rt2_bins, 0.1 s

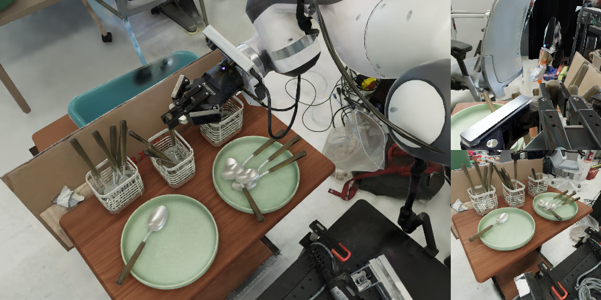R 668 40 219, 1 99 -13, 100 -1 0, 15. Camera 236 252 822, 42 -35 -84, -64 -77 0

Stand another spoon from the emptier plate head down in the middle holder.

0 128 128 128 128 128 128 254
